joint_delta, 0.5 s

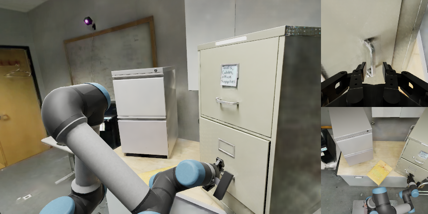R joints -256 -78 123 -163 -37 49, 451 -426 232, 85 -7 -53, -48 30 -82, 32. Camera -190 -596 690, 80 55 -23, 55 -83 -8

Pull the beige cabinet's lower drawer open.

R512519491477494516499
